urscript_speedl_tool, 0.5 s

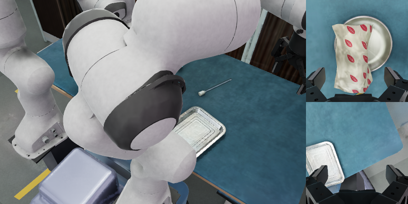R 365 510 530, 0 100 0, 43 0 -90, 85. L -112 791 991, 0 100 0, -66 0 -75, 85. Camera 909, 0 75 66, 100 0 0

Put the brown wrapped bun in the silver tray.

speedl(in_tool([0.000, 0.000, 0.000, 0.00, 0.00, 0.00]), a=5) # right
rq_move(1) # right
speedl(in_tool([0.004, -0.010, 0.013, 0.00, 0.00, 0.01]), a=5) # left
rq_move(0) # left
